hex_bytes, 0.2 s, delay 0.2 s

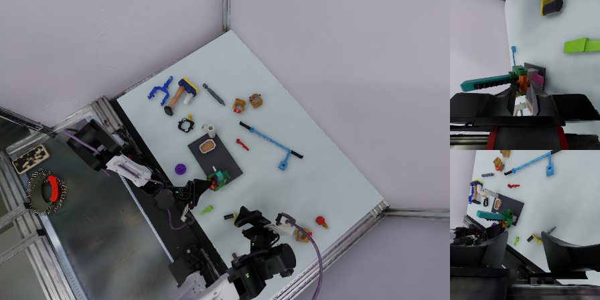R 92 762 -22, 13 58 80, 76 46 -46, 79. L -71 880 85, 94 34 -1, -33 92 -19, 31. Camera 955, 0 97 26, 100 0 0

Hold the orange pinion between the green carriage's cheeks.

8008008008008008000F17FB7FD8158187E17EDC7F
